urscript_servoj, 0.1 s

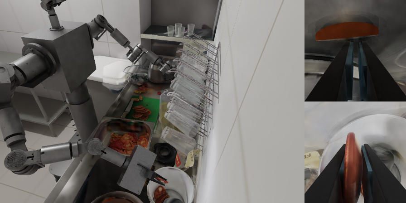R joints 147 -55 22 73 21 -37 -98, 663 -439 212, 85 8 -53, -18 -89 -41, 10. L joints -133 -80 143 -32 -7 64 80, 574 570 19, 23 50 -84, -91 41 0, 5. Camera 726 -793 888, -21 75 -63, 96 27 0
servoj([2.5704, -0.9596, 0.3758, 1.2753, 0.3660, -0.6487, -1.7056]) # right
rq_move(225) # right
servoj([-2.3162, -1.3911, 2.4919, -0.5620, -0.1234, 1.1153, 1.3993]) # left
rq_move(240) # left

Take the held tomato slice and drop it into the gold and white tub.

servoj([2.5696, -0.9605, 0.3780, 1.2753, 0.3660, -0.6494, -1.7080]) # right
rq_move(217) # right
rq_move(238) # left
